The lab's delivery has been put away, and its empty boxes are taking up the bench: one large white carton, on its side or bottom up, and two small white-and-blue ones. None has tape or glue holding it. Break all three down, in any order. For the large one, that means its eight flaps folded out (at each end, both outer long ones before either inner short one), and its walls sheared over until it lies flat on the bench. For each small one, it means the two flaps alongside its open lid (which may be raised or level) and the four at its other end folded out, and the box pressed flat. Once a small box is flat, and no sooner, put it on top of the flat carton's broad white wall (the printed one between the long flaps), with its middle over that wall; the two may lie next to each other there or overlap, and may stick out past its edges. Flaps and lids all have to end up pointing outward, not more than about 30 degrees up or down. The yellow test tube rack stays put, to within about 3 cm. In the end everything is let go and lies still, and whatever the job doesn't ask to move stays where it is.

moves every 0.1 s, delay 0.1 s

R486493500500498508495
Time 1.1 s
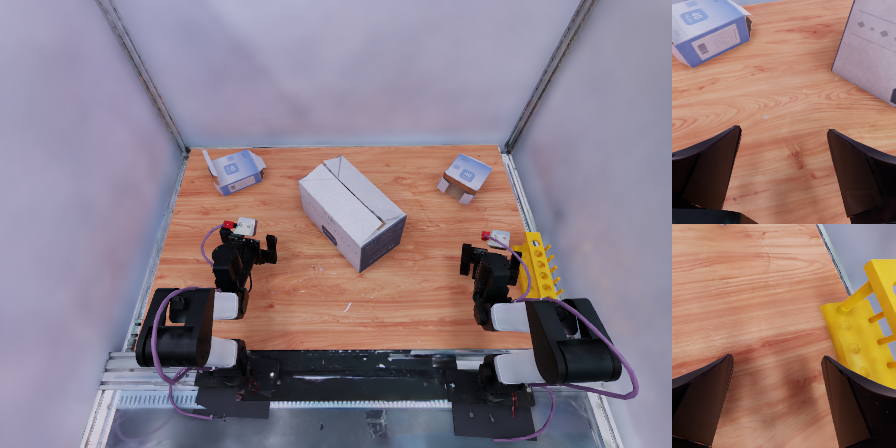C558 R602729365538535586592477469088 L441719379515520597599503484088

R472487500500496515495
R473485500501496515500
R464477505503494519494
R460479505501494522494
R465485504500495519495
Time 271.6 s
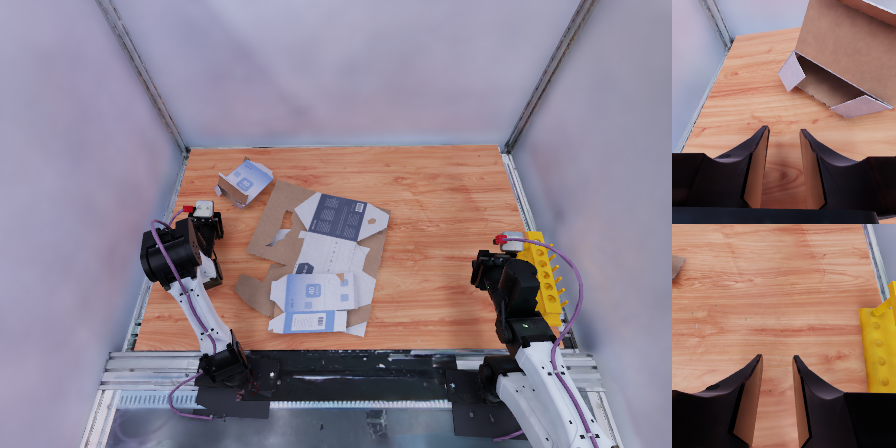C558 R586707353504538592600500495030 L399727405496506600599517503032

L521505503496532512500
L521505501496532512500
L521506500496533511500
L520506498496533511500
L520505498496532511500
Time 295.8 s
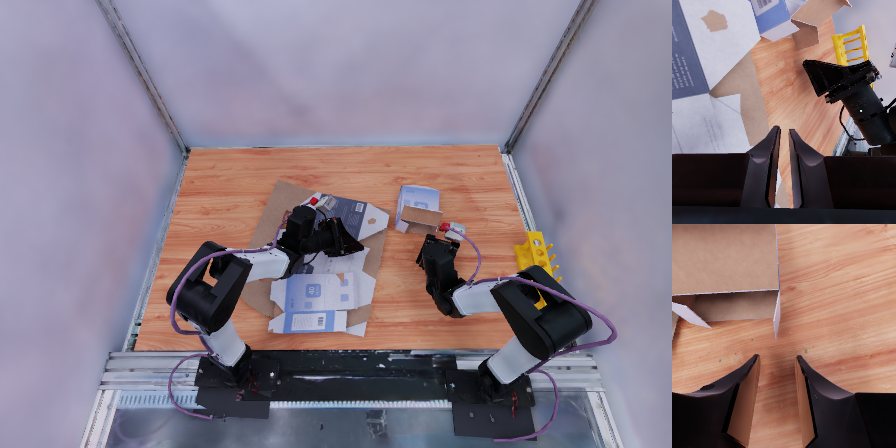C558 R564730375520536591596511475035 L510715369583536542552422464010

L496456499507509486491
L495456502507509486500
L493458505508507487500
L495460504509506488500
L496462503509506489500
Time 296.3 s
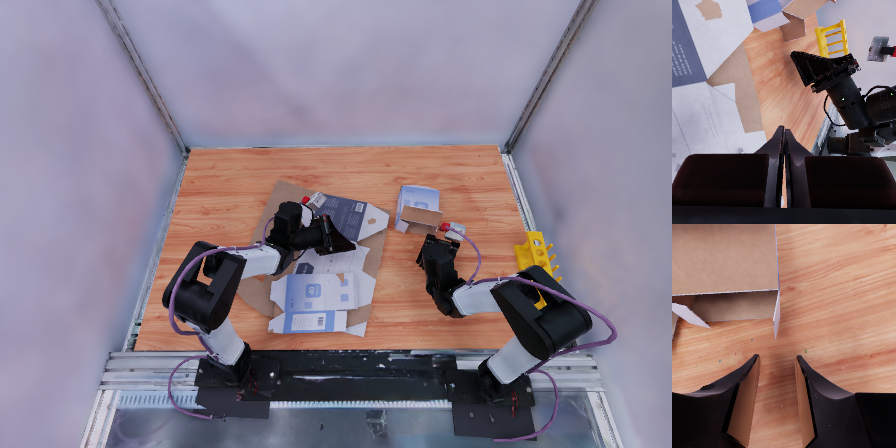C558 R564730375520536591596511474035 L506713368589532534542415468000

L496463503509506490500
L495464504509506490500
L497465505510505491500
L500466505511504492500
L503467505512503493500
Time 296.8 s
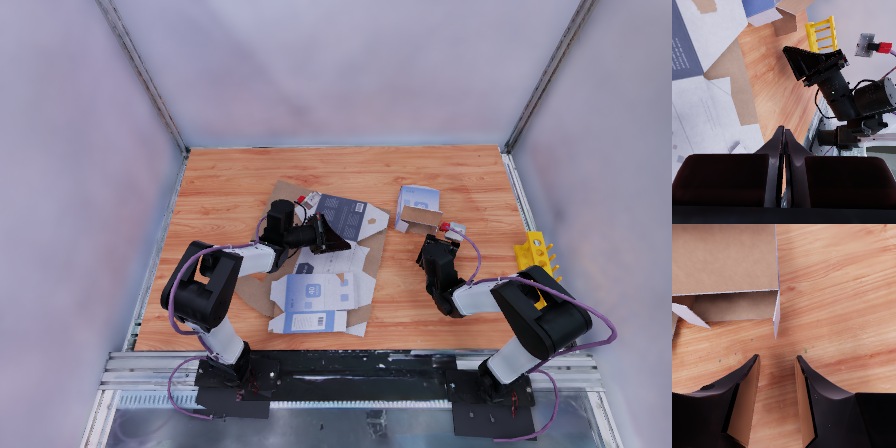C558 R564730375520536591596511474035 L503711367591528530537412470000

L503468506512503493500
L503468507512502493500
L503468507512502494500
L503471508512501494500
L502475507510501495500
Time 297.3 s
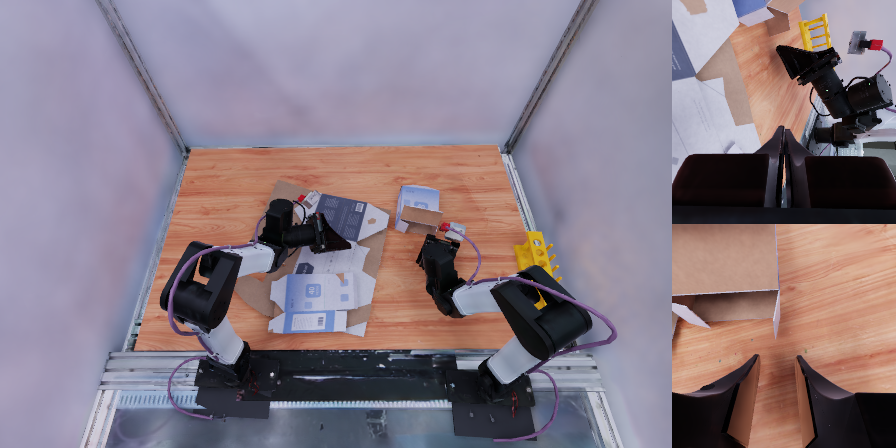C558 R564730375520536591596511474035 L504708366593525528534412467000

L502482507508500497500
L501490506504500498500
L501495505
L501498503
hold
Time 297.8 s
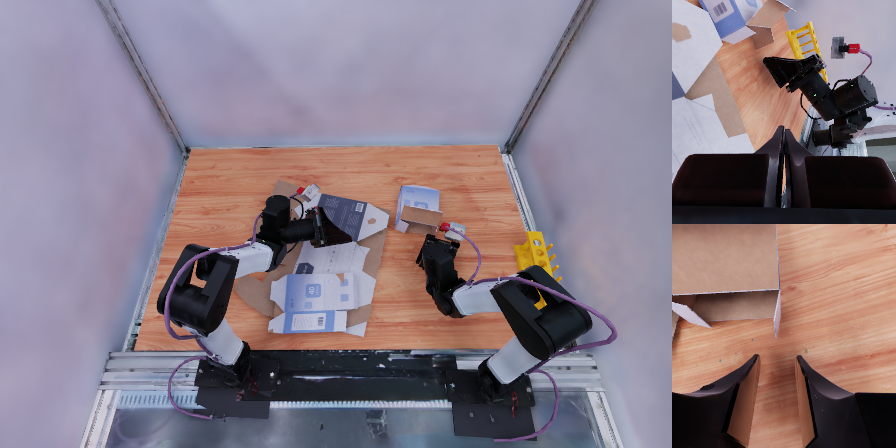C558 R564730375520536591596511475035 L504702368594519529530414459000

L500503500
L500503500
L500503500
L500503500
L500503500
L500503500
L500503500
L500503500
L500503500
R503503511501500500500 L500503500
R505505523502499500500 L500503500
R507507534504498500500 L500503500
R509508542505498499500 L500502500
R506505543506497500495 L500502501
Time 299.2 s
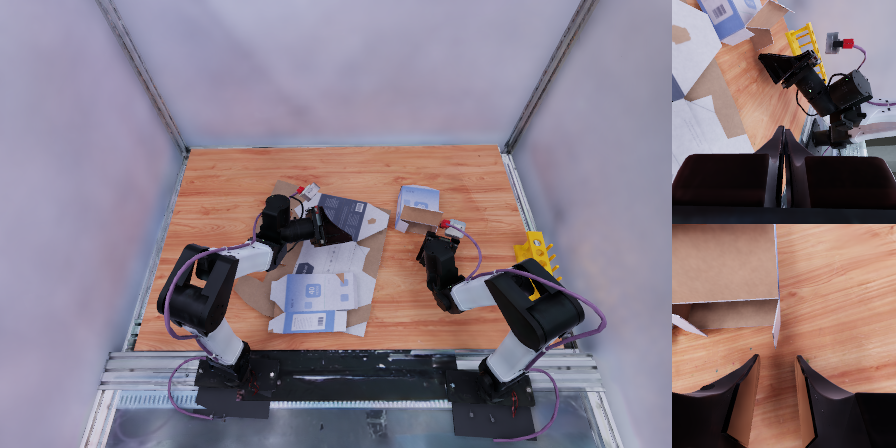C558 R565732379519536591596512475035 L504702368594518529530414459000

R503500541507496500495
R500498535507496500500
R500498524505497500500
R500499514503498500500
R500500509502499500489
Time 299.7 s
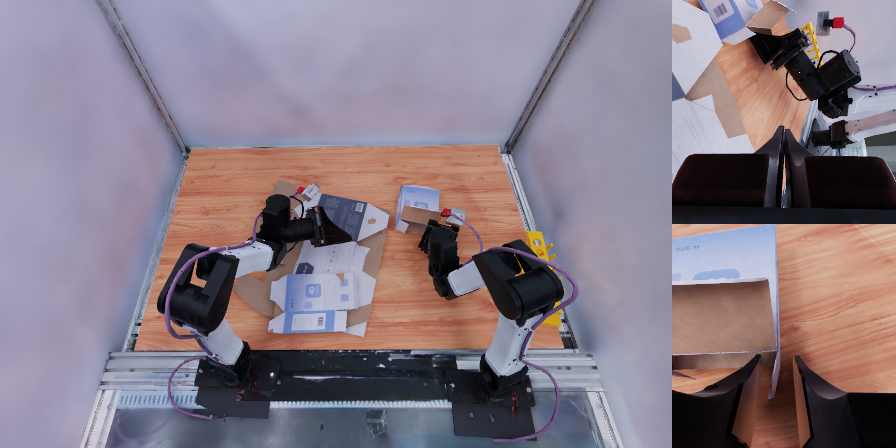C558 R567733390517532593597513478031 L504703368594519529530414460000

R502500508502499500489
R503500507502500499482
R503500507502500499489
R502501505501500499482
R503502505501500499489
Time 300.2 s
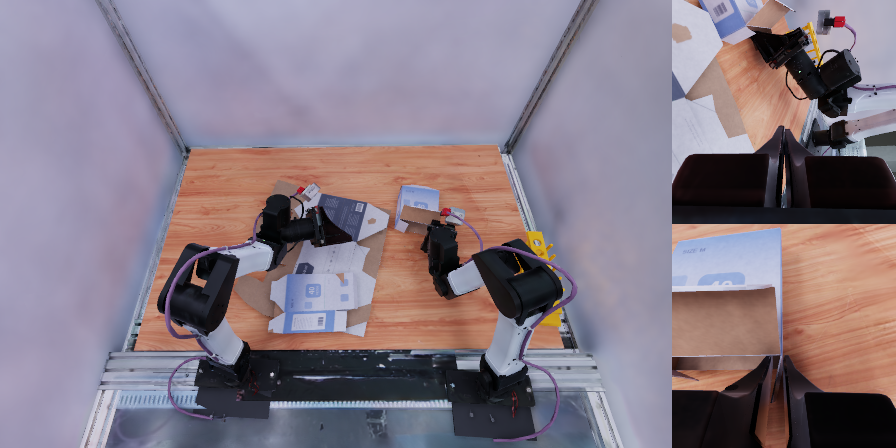C558 R566733391516531594597513479008 L504703368594519529530414460000

R503502504500500500495
R502502504
R507491501501494500500
R513480499502488499500
R512480498502488499499
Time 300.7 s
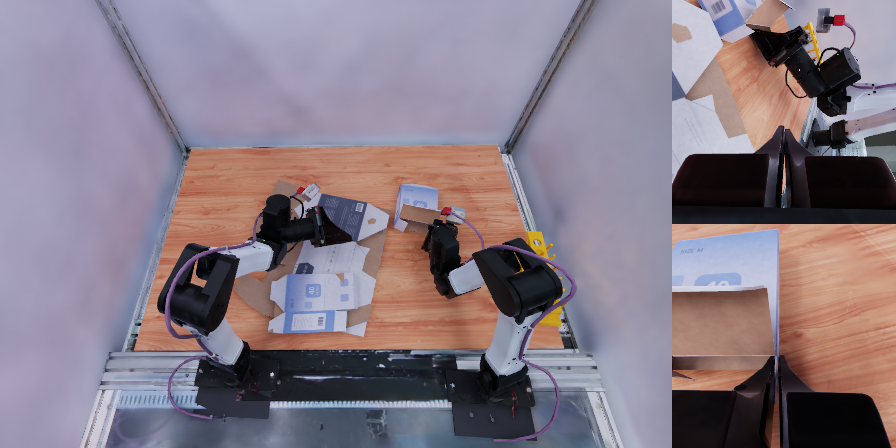C558 R567733392514530594597513482003 L504703368594519529530413460000

R506482496502491499499
R497489495502493500499
R491498493500494500499
R494500493499497500499
R496499494
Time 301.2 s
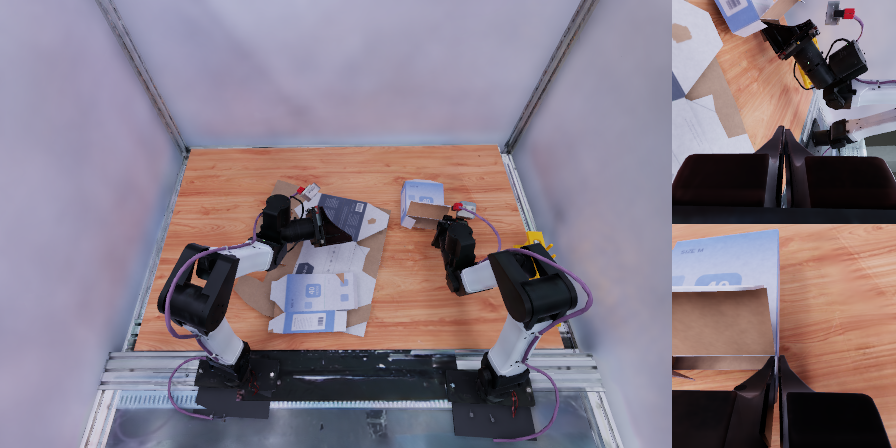C558 R571728393507529596598513489003 L504703368594519529530413460000

R497497495
R497496497
R499497498
hold
hold
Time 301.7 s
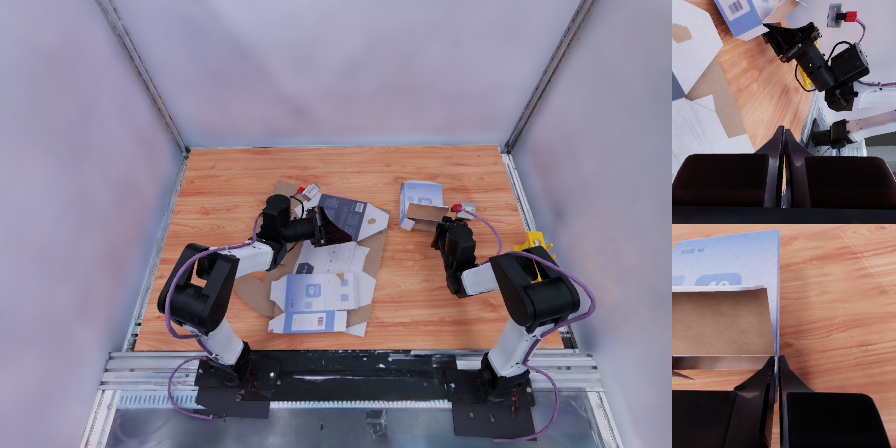C558 R570727392506528596599514490003 L504703368594519529530414460000

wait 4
R504498498501492500499 L503501504498502500500
R507496496501483499499 L506502509496504499500
R510492495501476499499 L509504513493507499500
R511485497503472500499 L509505511491509498500
R503483498504468500499 L509505508489510498500
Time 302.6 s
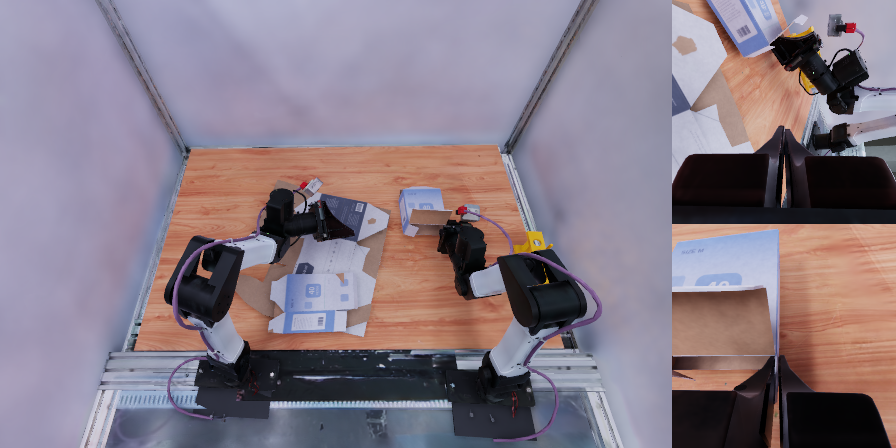C558 R574728390495531595599513501003 L506703373594519528530413461000

R496488495503465500499 L509504505489511497500
R489493494502463500499 L509503504489512497500
R487493496502463500499 L509503504489512497500
R486489500503463501499 L508503504488512497500
R487489502503464501499 L508502503488512497500
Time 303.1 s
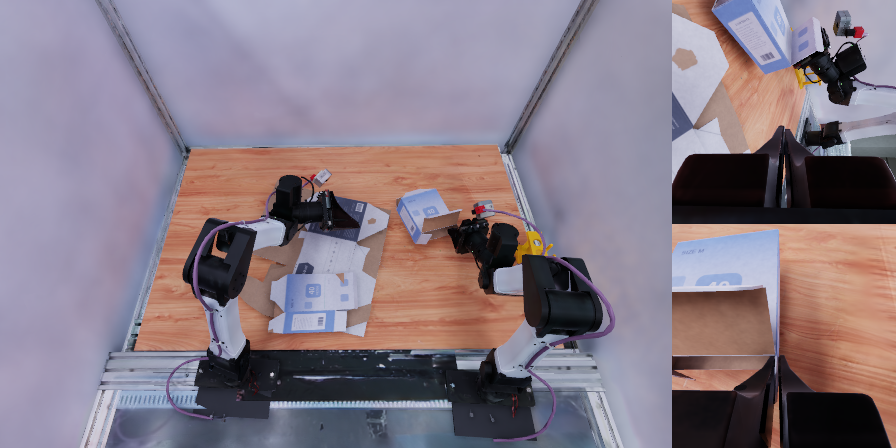C558 R577725388464529589593514534003 L510705380596519518524409467000

R488495499501464501499 L508502503488512497500
R490503496499464501499 L508503503488512497500
R489507493497465502499 L507503503488512497500
R488508492497465502499 L507504503487512497500
R485508490496465503499 L508512496483514496500
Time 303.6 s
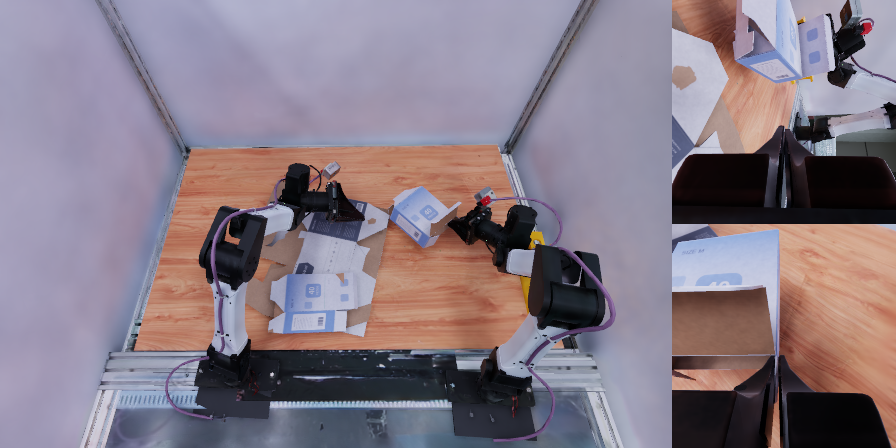C558 R575720391434525571574510566003 L514707387598518507519405474000

R483508490496467504499 L508519490480516496500
R486510488495474505499 L506519486481514496500
R488511485494478505499 L506518483482514497500
R489511484493481506499 L505511483485513496500
R490508488494483506499 L505505486488512495500
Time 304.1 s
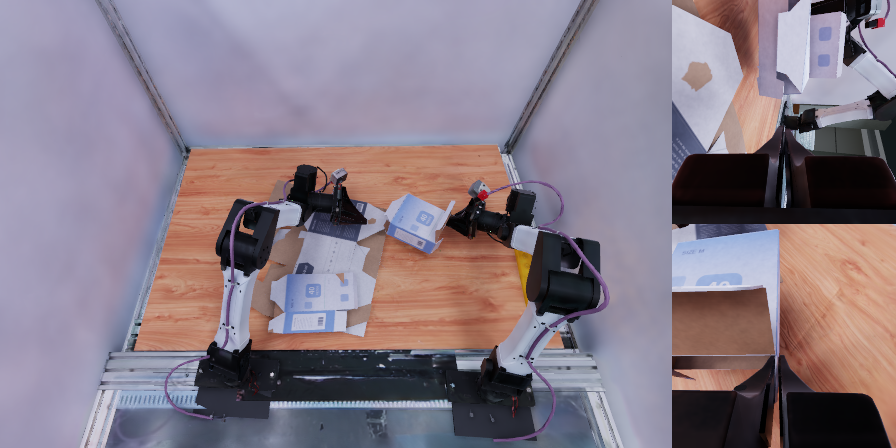C558 R571720391416527548551507586003 L516715388599515495514401491000

R491506489494485506499 L505505486490511496500
R490506487494487507499 L506505485491511496500
R490505487494488507499 L506503485493510496500
R487504488494485508499 L506499486496509496500
R485503489494481508499 L505497486498508497500
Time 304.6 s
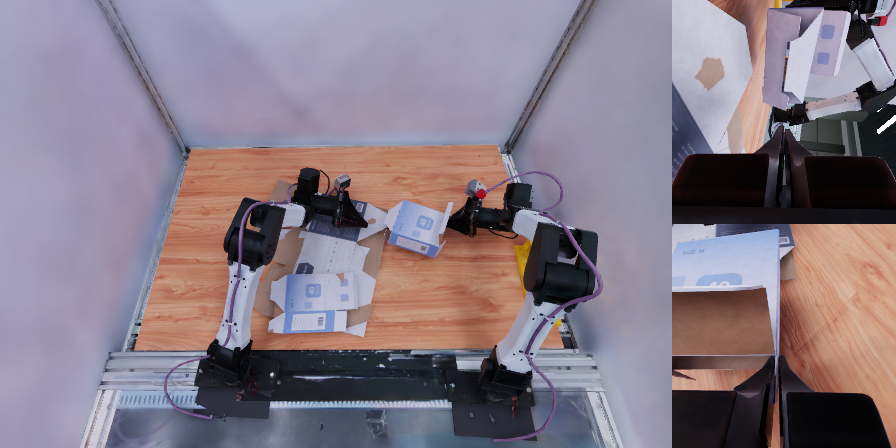C558 R570721391411529536539507592003 L517719388599511488512401502000

R484502489494480508499 L504495487499507497500
R485502483492485509499 L503494488500507497500
R486500477490491510499 L503496488499506498500
R489497479490496510499 L503496488499506498500
R492494487492498510499 L503497490499505498500
